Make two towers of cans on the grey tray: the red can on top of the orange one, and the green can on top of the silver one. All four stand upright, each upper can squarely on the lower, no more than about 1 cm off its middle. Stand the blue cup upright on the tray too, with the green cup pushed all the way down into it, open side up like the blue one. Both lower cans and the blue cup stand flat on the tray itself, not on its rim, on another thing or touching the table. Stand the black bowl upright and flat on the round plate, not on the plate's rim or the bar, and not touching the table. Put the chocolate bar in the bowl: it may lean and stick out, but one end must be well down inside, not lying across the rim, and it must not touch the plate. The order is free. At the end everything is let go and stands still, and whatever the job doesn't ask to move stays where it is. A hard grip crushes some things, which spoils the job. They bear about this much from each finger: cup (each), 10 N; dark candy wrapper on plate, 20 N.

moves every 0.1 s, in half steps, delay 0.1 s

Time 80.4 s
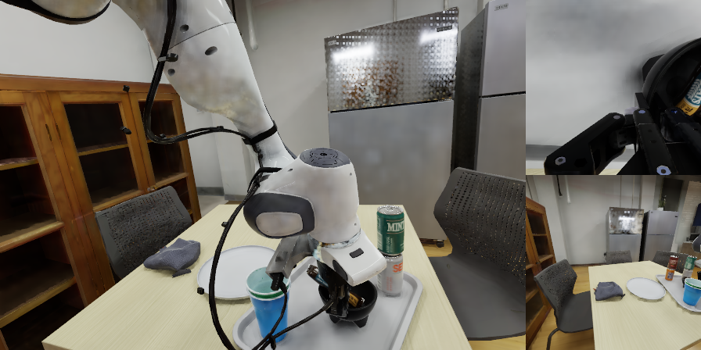C514 R527606362510597522542476588008e457455322

R500500500500500500493
R500500500500500500493
R500500500500500500493
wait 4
R500480500
R500460500
R490410507
R477362516
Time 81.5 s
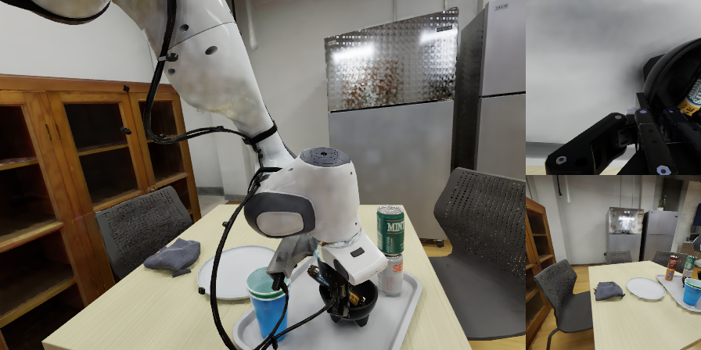C514 R528605362511597521541476588007e455454322

R433336544
R388328564503502508493
R345360583504504509493
R321394590503504510493
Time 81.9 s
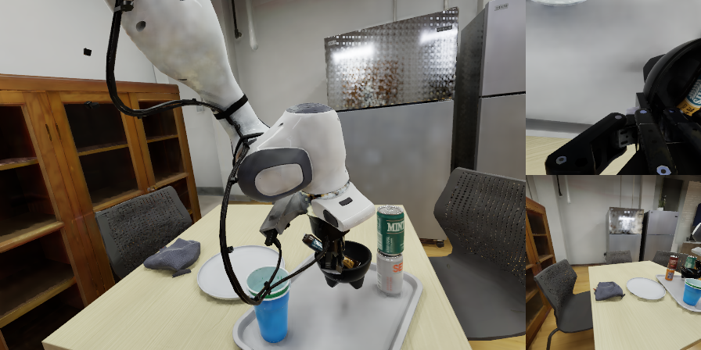C514 R525585371514597521539475589007e444446317

R312434592501504509493
R315462590499504508493
R325484590499504508493
R334496591499506506493
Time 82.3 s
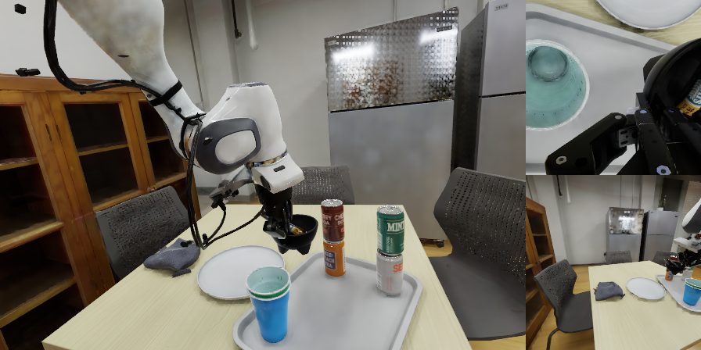C514 R500575389511597522539475589007e432439312

R343514594500506503493
R350530597
R370564587
R393592580
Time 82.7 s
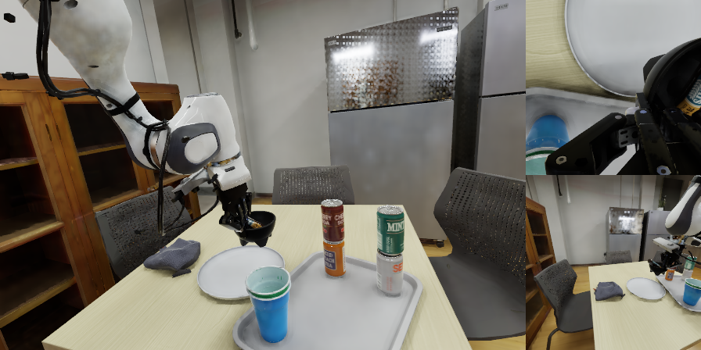C514 R472578406509597523540475588007e425441318

R434608558497506500493
R463614541497508500493
R490600524499508498493
R503582515500506500493
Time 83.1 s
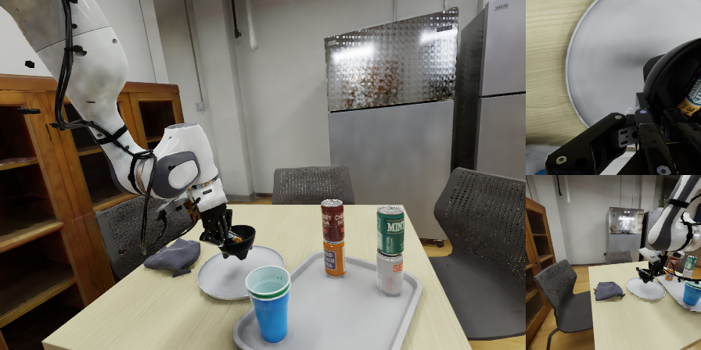C514 R462594412510597521540476589007e422448329

R508560511
R509542509
R506528508
R503520508
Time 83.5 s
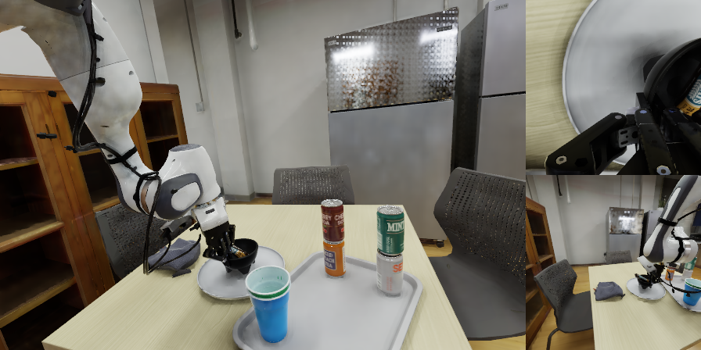C514 R463602413511597521541476588007e424454336

R500514507
R499512506
R499506506
R500502503
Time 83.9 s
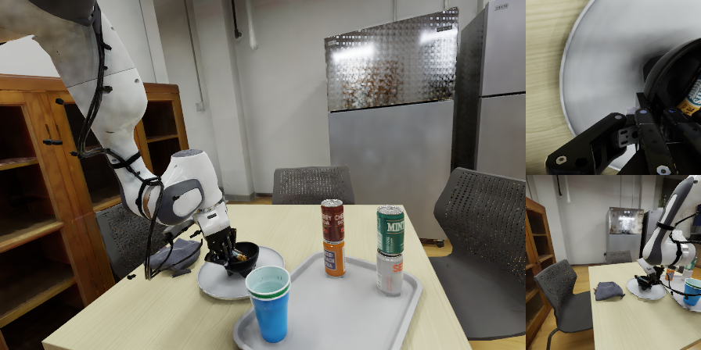C514 R463605413510597521541476588007e425456338

hold
R500496503
R500496503
R500496503
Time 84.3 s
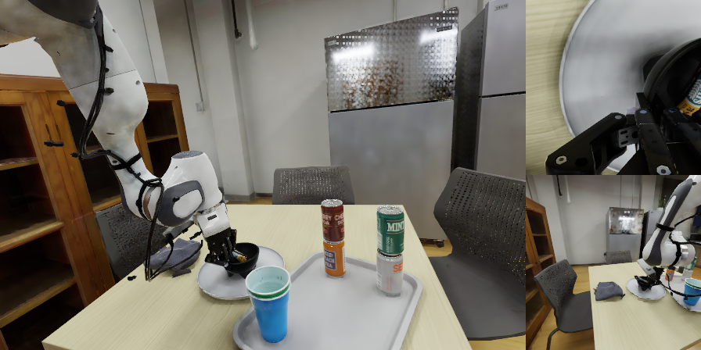C514 R463605413510597521541476588007e425456338

hold
hold
hold
hold
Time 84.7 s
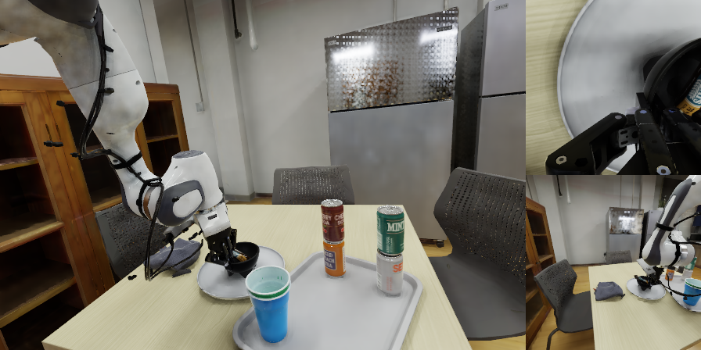C514 R463605414510597522542476588007e425456338

hold
R499498498500500500523
R499498498500500500523
R499498498500500500523
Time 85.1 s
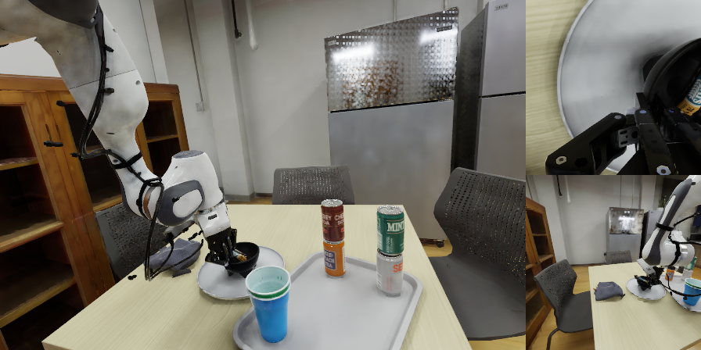C514 R463605414510597522542476588012e425456338

R499498498500500500513
R498500497500500500505
hold
hold
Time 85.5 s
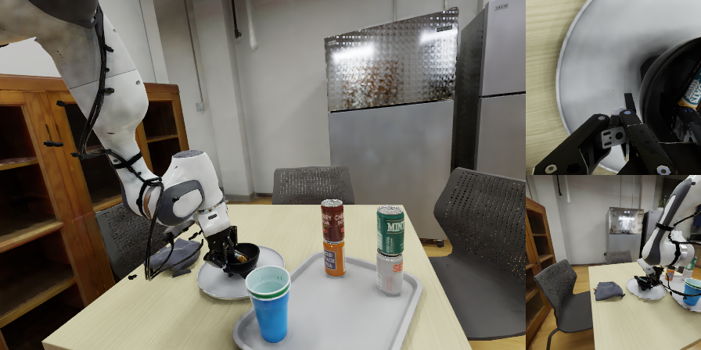C514 R463605414510597522542476588030e425456338

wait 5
R499480491
R496458488
R493410483496500501500
R490368475491500504500
R481330474484500509540
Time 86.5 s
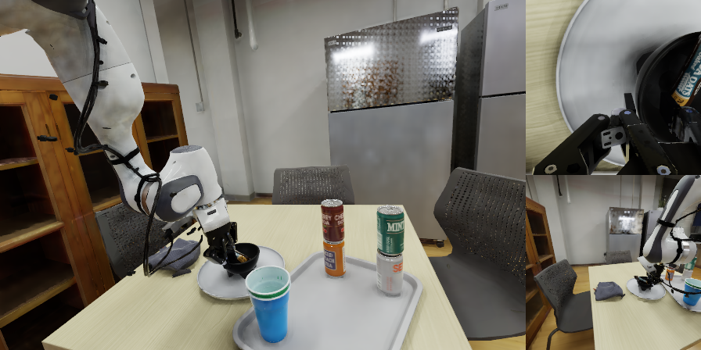C514 R464600414511597522541475588030e423453334

R478308474478502514540
R482298471475504513540
R490298473473504514540
R498314477474506512538
